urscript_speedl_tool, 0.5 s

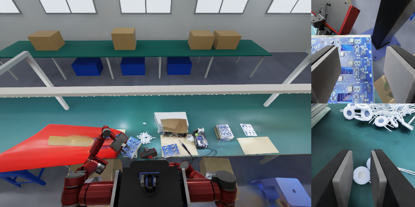R -91 1298 565, -30 61 73, 93 0 38, 17. L -256 1122 486, 55 78 -29, -46 -1 -89, 43. Camera 1318, 0 73 69, 100 -1 0

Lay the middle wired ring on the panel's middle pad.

speedl(in_tool([0.027, -0.001, -0.022, 0.00, 0.00, 0.00]), a=5) # right
rq_move(205) # right
speedl(in_tool([0.000, 0.000, 0.000, 0.00, 0.00, 0.00]), a=5) # left
rq_move(114) # left
